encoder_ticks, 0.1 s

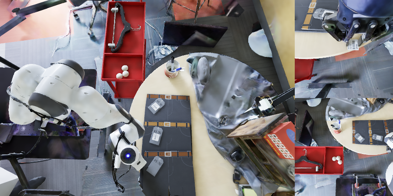R joints 5 39 -30 -124 40 153 -55, 476 -262 12, 0 0 -100, -5 -100 0, 39. Camera 559 -212 1197, 0 24 -97, 100 0 0
2100,2489,1711,635,2506,3786,1426,39

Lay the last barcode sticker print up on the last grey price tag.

2126,2451,1673,627,2468,3751,1460,34
